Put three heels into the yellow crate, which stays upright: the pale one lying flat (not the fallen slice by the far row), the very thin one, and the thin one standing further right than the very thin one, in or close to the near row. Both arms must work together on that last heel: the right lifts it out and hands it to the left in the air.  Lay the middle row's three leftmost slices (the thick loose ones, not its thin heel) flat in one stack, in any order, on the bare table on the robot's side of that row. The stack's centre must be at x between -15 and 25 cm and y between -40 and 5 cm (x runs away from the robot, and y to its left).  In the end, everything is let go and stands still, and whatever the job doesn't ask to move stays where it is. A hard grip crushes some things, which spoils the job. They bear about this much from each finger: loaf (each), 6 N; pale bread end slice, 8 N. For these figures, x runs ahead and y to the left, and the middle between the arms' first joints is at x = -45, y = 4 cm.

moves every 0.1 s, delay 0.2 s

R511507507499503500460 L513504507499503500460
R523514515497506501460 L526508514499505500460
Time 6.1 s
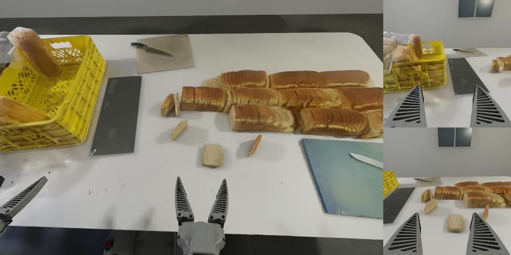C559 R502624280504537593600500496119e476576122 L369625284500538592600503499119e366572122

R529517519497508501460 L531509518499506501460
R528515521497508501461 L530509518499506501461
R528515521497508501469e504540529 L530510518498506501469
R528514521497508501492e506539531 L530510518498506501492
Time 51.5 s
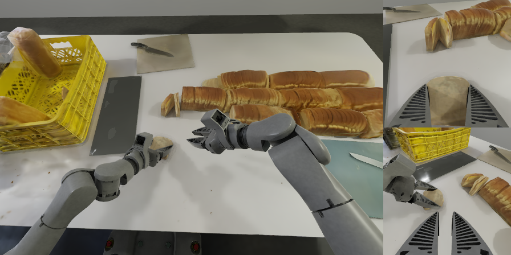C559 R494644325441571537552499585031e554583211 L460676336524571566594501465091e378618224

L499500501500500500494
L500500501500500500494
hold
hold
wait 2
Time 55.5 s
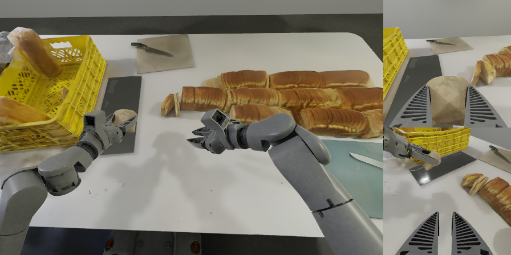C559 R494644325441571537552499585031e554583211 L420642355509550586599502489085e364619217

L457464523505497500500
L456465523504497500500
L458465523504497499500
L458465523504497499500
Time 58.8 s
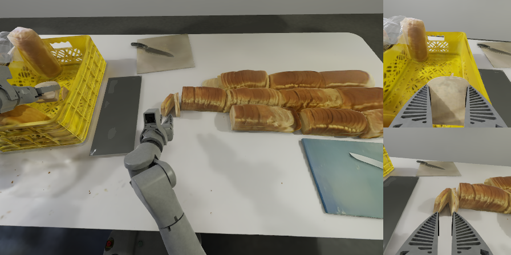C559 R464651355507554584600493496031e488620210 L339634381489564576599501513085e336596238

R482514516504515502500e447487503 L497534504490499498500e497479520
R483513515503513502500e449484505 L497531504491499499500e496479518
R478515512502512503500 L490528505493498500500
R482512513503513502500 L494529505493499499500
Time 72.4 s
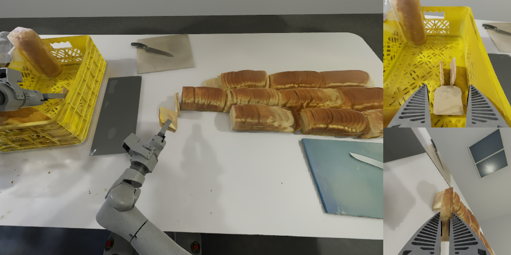C559 R470658349527528592545412514017e495621209 L338640379491573567599501512093e329584242

R531508481497493486500e541495486 L502470499509502501500e481492479
R535509479497493484500e544491484 L495467499509501503500
R534512476496493485500 L498471499508501502500
R535510478496493485500 L501480499506501501500
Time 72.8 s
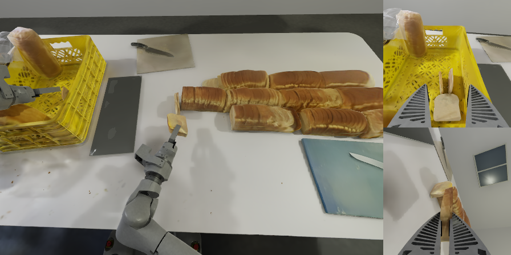C559 R481660342523526594526406520017e512618205 L339627379491564576599501511093e324584236

R535508480497493485500 L502487499504501500500
R534508481497493485500 L503494499e493493494
R534507482497493485500 L502498500e493492497
R530511485497494487500e525484487
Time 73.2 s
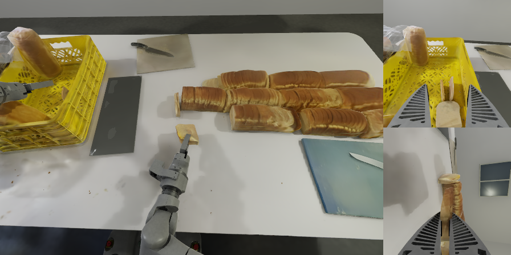C559 R492664333519527595505404526017e527612200 L339621378492559580600500510093e322584232

R526514488498496489500e516490485
R514528488497497494500
R507531492498499497500
R503520496499500499521
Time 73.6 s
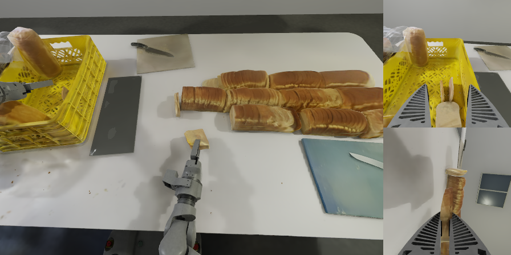C559 R501668328516526595489405528017e535608197 L339621378492559580600501510093e321582232

R501511496499500500521
R501505497499500500513 Le496495498
R501505497 Le496494498
R499502483499501502500e499501482 L497499500
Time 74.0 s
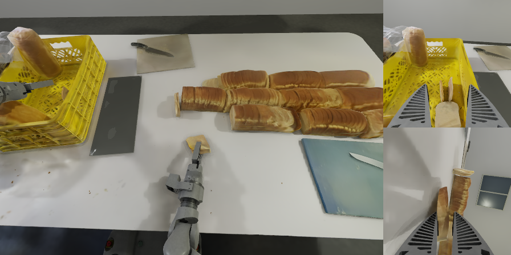C559 R502672328516526595488405528036e534609194 L340621378492559580600500509093e320582232

R496500468499501503500e500500472
R493504466498500502500
R493496473499502505500
R492484479501503510500
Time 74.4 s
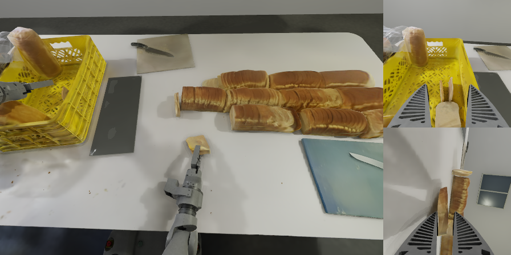C559 R499672320516527595491405529037e534609189 L339621378492559580600501510093e320581232

R488483485500504515500
R486485491500505518500e490503476
R484489504499505520495e485507482
R482500508497504521495
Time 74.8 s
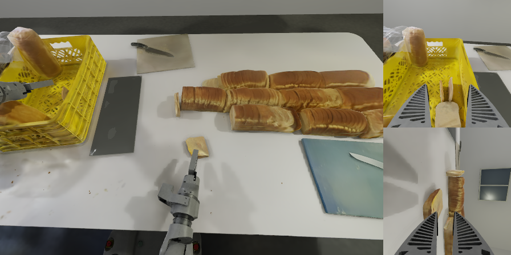C559 R497662317517526595510404525037e533609183 L339621378492559580600501509093e320581232

R484503517497503521500
R485503522496503521500
R486503524496504520500
R485502525497504520500
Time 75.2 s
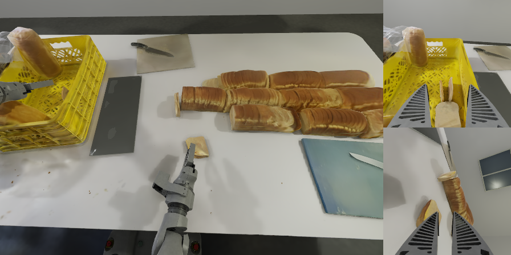C559 R492661324514533593538411526032e527612181 L339621378492559580600501510093e320580232

R486502527497504521500
R486502528497504521500
R486501528497504520500
R486500528497504520500
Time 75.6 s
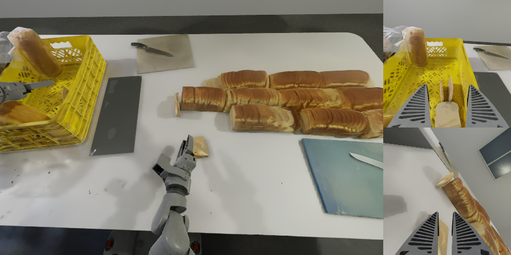C559 R488661334509540591563427526032e520616185 L339621378492559580600501510093e320580232

R486500528498504521500
R486500528498504521500
R486500528497503521500 Le497496499
R486499528497503520500 Le497496499
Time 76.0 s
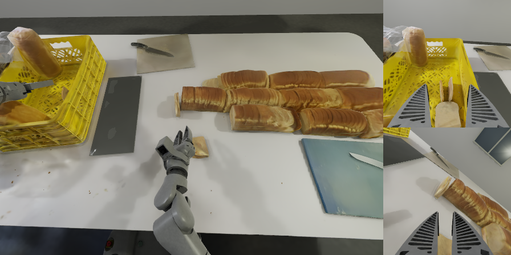C559 R484662346503544590582448523032e512620191 L339621378492559580600501510093e320580232

R490499518499502512500e481504511 L498498501
R491499515499502511500e482503510
R491500516498503512500
R491500516499502512500
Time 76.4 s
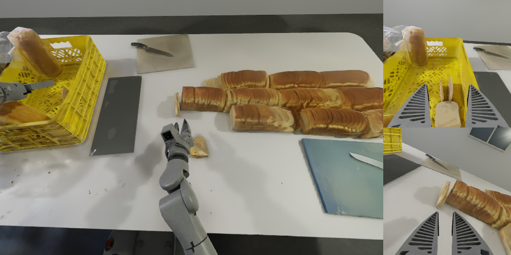C559 R481662354497546589592467521032e504621198 L339621378492559580600501509093e319580232

R491499514499501510500
R494500511499501508500
R494499510499501507500
R495500507499501506500
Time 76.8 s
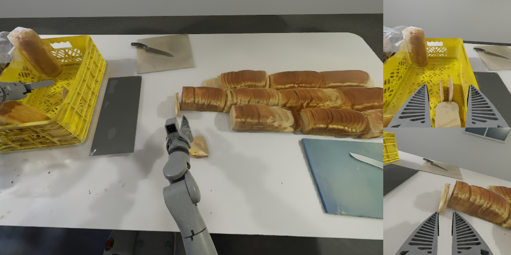C559 R479662359493547588596480518032e500622202 L339621378492559580600501510093e319580232

R495499507499501505500
R495499506499501505500
R495499506500500505500
R495500506500500505500
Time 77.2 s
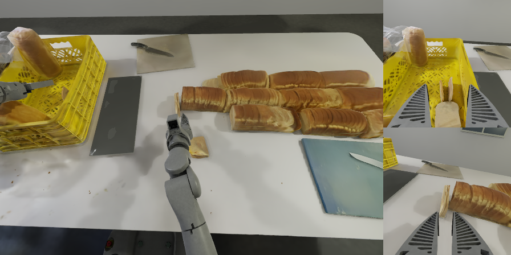C559 R478661362492547588598486516032e498622204 L339621378492559580600501509093e319579232

R497500504500500503500
R497500502
R497500501
R497500500
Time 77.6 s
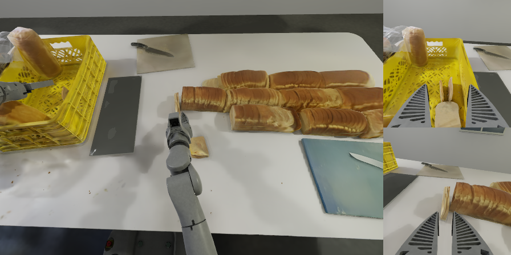C559 R478662364490546588598490516032e497622205 L339621378492559580600501509093e319579232

R497499500
R497500500
R498500500
hold
hold
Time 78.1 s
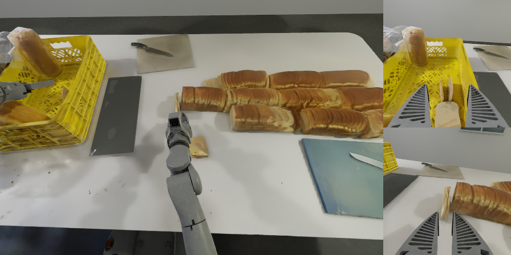C559 R478661364490546588598490516032e496621206 L339621378492559580600501509093e319579232

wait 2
R498507512499501503500
R496512522499502505500
R496510524499503504500
R497507520500502503500
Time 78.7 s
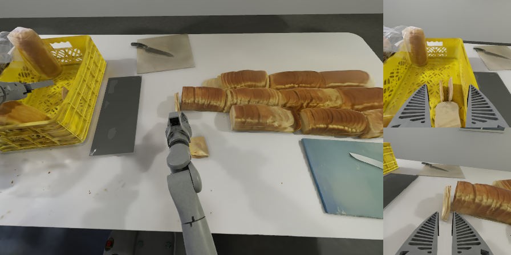C559 R477665368489547588599494515032e495621209 L339621378492559580600501509093e319579232

R497506517500502503500
R497504509
R497502507500500501487
R498504508500500501487
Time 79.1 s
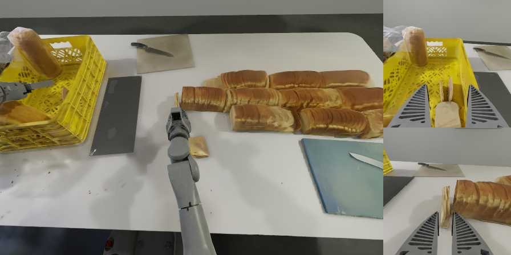C559 R476667374490547588599498513032e492620215 L339621378492559580600501509093e319579232

R498504508500500500495
R497503506
R498502506
R499503506
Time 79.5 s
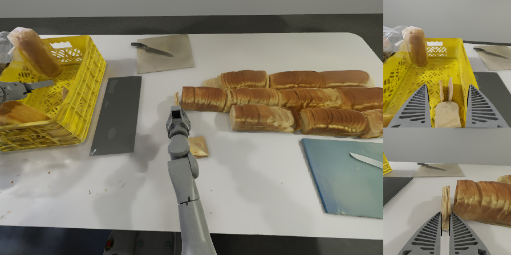C559 R476669377490547588599498512018e491619218 L339621378492559580600501509093e319579232

R499502505
R499502504
R499501502500500500495
R499501502500500500495
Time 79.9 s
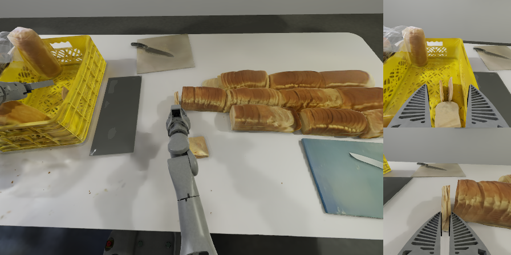C559 R476670379490547588599499512018e490618220 L339621378492559580600501509093e319579232

R500500501
hold
hold
hold
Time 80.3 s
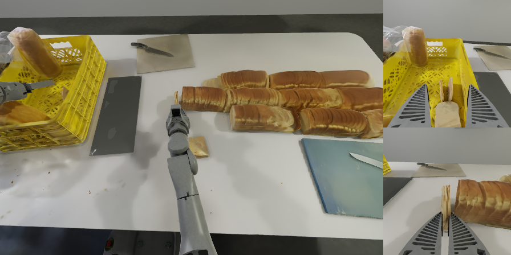C559 R475670379490547588599499512014e490618221 L339621378492559580600501509093e319579232

R501501500500500499510
R501500500500500499510
R500500502500500500507
R499500505
R499500506
R499499505
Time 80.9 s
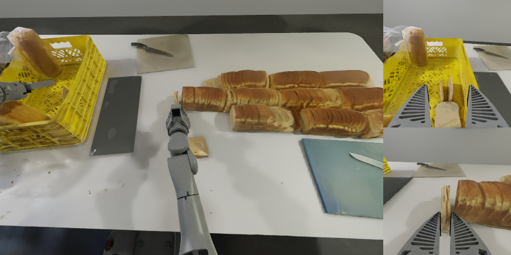C559 R475670380490547588599499512022e490618221 L339621378492559580600501509093e319579232

R499499502501500500496
R499500501
hold
hold
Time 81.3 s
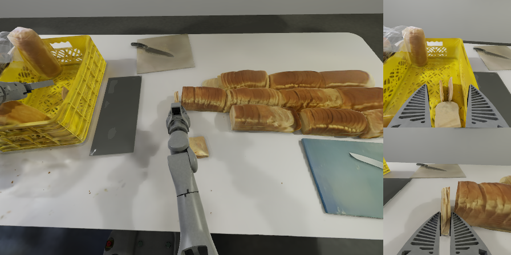C559 R475669381490546588599499512019e489617222 L339621378492559580600501509093e319579232

R499501500499499499494
R499501501500500500494
hold
hold
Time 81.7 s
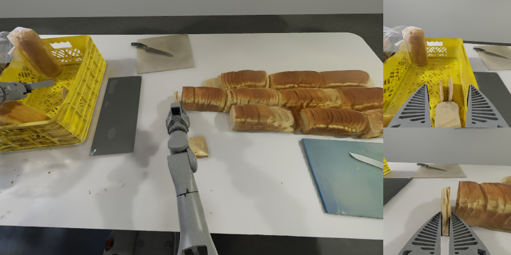C559 R475670381489546588599499513014e489617222 L339621378492559580600501509093e319579232

hold
hold
R501500500500500500505
R501500500500500500505
hold
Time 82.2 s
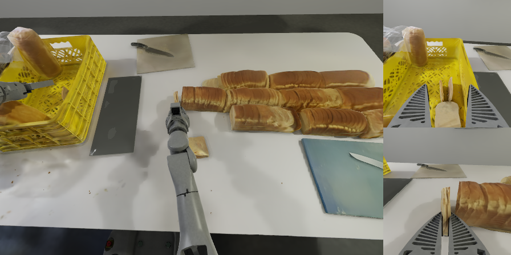C559 R475670381489546588599499512015e489617223 L339621378492559580600501509093e319579232

hold
R500500500499500500495
R500500500499500500495
hold
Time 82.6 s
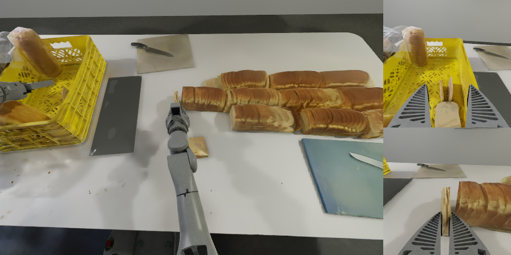C559 R475670381489547588599499513016e489617223 L339621378492559580600501509093e319579232

hold
hold
hold
hold
hold
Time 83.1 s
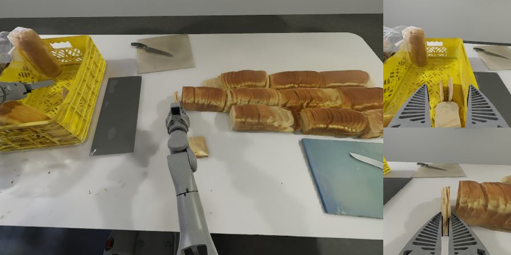C559 R475670381489547588599499513013e490618222 L339621378492559580600501509093e319579232

hold
R501490485501500499500
R502479471501499498500
R501483466500498495500
R501488470500498492500
R499490474501497487500
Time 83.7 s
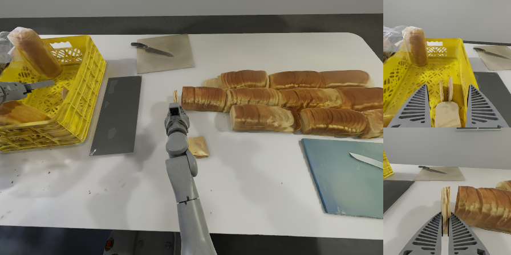C559 R475662374490546588599496513013e492619216 L339621378492559580600501509093e319579232

R499490476501496483500
R499490479502496480500
R500489481503496480500
R499490480502495480500
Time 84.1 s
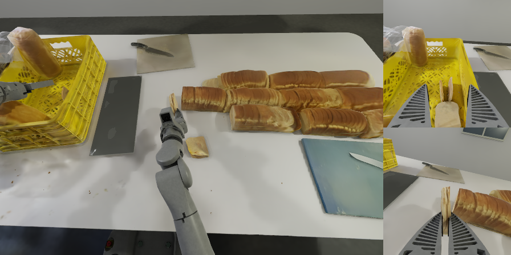C559 R474656365496546589595474518013e497621209 L339621378492559580600501509093e319579232

R500489480502495480500
R501488482502496480500
R501487483503496480500
R501491491502497488500
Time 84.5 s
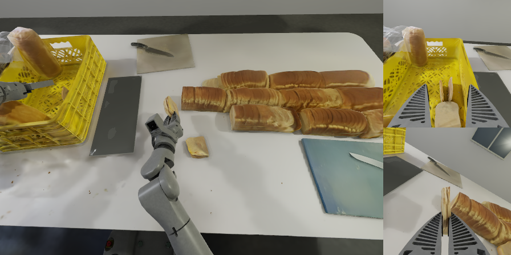C559 R472653357502544590583449523013e502621206 L339621378492559580600501509093e319579232

R503497498501499496500
R502499501
hold
hold
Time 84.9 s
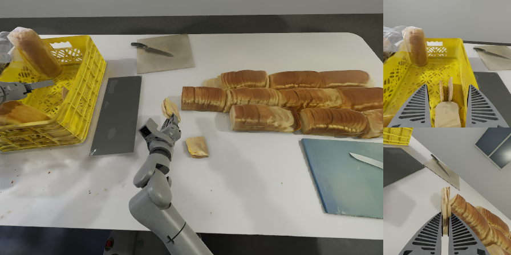C559 R473651355505542590577441524013e506620205 L339621378492559580600501509093e319579232

R509502492501498492500
R517505484502497485500
R522508479502496482500
R523509478502496482500
R525509478502496481500
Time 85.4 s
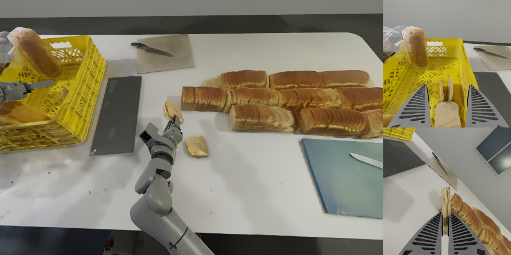C559 R477651350508539592565428525013e512619203 L339621378492559580600501509093e319579232

R526510476502496480500
R527509476502496479500
R527509476502496480500
R527509477502496480500
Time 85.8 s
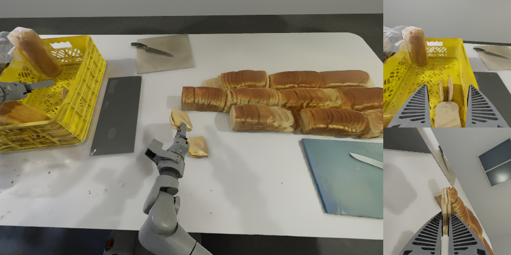C559 R486654341512534593541413526013e523615197 L339621378492559580600501509093e319579232

R526509476502495480500
R525509477502496480500e518488484
R525508478502496481500e514490483
R523521476501496482500
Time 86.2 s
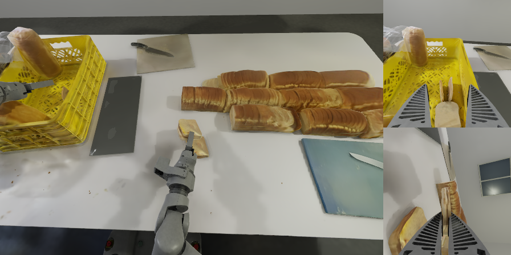C559 R495655333515525596514404524013e532610192 L339621378492559580600501509093e319579232

R524527476501496482500
R514519485500498489500
R505517494499499496500
R501520498
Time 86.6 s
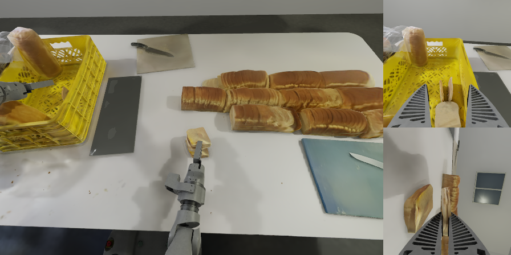C559 R503663325515521596492403523013e535608187 L339621378492559580600501509093e319579232

R499517498500500500525e489507492
R499510497499500500525e492505492
R498506496499500500515
R499504497
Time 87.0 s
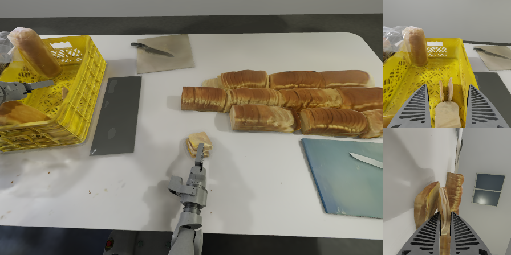C559 R504667325516520597490403522035e533609186 L339621378492559580600501509093e319579232

R496500484500500501500
R494497469500500502500
R495498470
R493491476500502507500e497497475
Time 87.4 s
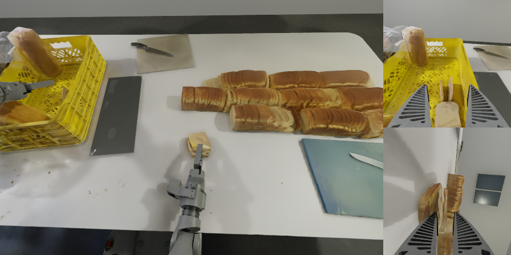C559 R502666319515521597492403522037e532609182 L339621378492559580600501509093e319579232

R490482478501503512500e495497471
R483485483501504517500
R482488494501505519500
R483494509500506521495
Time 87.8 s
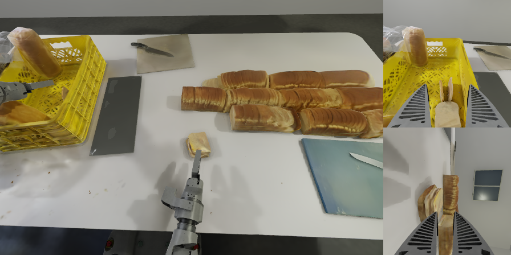C559 R499660313517520597506402519037e530609174 L339621378492559580600501509093e319579232

R484499518500506521495
R485503525501507520500
R486506529500508520500
R487506532500508520500
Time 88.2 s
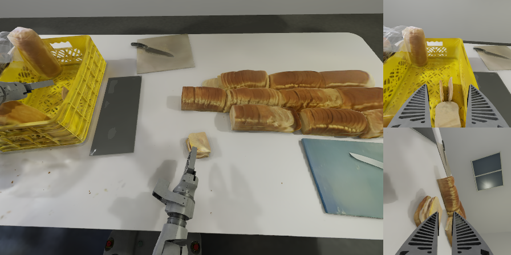C559 R494658319519524595534407516032e521613173 L339621378492559580600501509093e319579232

R487505533501508520500
R486506533501508520500
R486505533501508520500
R486505533500507520500
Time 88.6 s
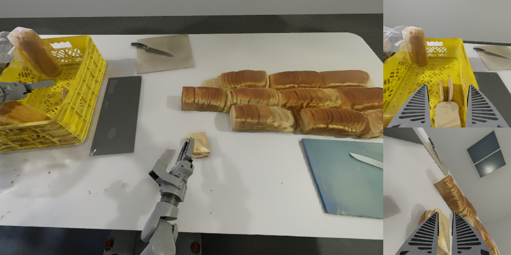C559 R490661332523528593559420510032e507619180 L339621378492559580600501509093e319579232

R486505533500507520500
R485505533501508520500e459504523
R485505533501508520500e458501524
R483506532500507520500
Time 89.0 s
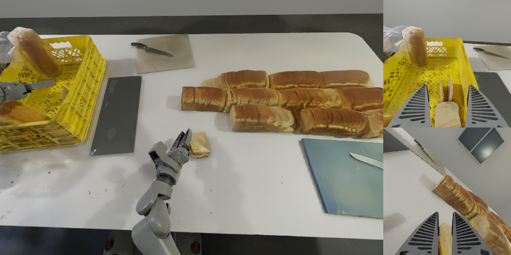C559 R487663345525533591579438501032e494622189 L339621378492559580600501509093e319579232

R483505533500507520500
R484505533501508520500
R484504533501508520500
R485503531501507519500
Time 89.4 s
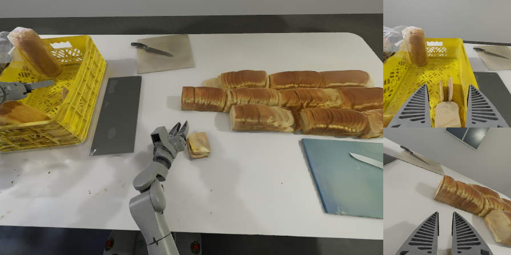C559 R483666357525539588592462491032e480621200 L339621378492559580600501509093e319579232

R487501527501506516500
R489501522501504512500
R492500512500502507500
R494500510500502506500
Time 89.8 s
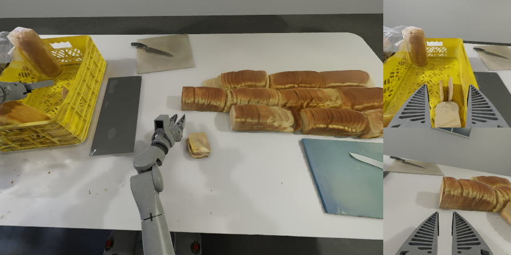C559 R479667368524543587597482482032e472618210 L339621378492559580600501510093e319579232

R494502510500503507500
R494502511500502507500
R494501509500502506500e501498510
R495500508501501505500
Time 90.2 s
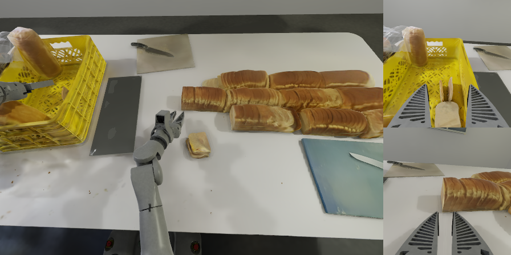C559 R478668371524545586597490479032e470616215 L339621378492559580600501510093e319579232

R498499507501501503500
R498501506500501503500
R497501507500502504500
R496500506500502504500
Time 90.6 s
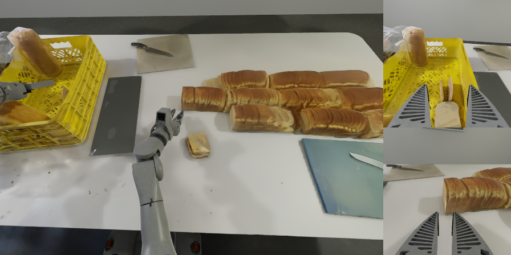C559 R477668374523546586597495477032e470615218 L339621378492559580600501510093e319579232

R496500503e503500504
R498500501e505501502
hold
hold
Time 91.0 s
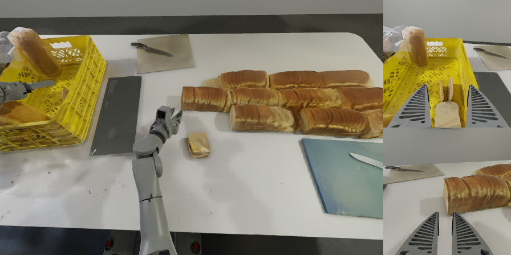C559 R476668375523547585597498475032e469614220 L339621378492559580600501510093e319579232

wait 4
R501511511
R502522521
R502519521
R500507521
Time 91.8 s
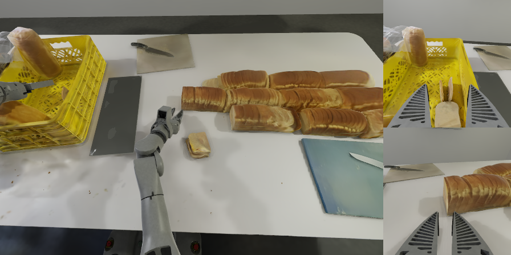C559 R477674379523547585597498475032e470613224 L339621378492559580600501510093e319579232

R500502522
R496498518
R491497513e499491516
R488498510e499491513
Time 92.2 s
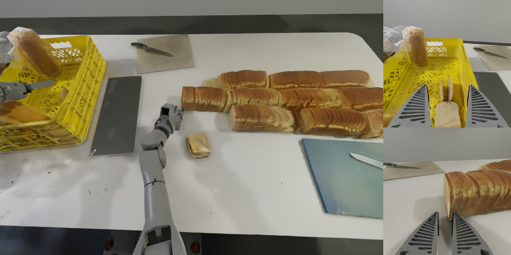C559 R477676386523547585597498475032e469608233 L339621378492559580600501510093e319579232

R493497510
R495494499
R494492488
R502493486500503500500
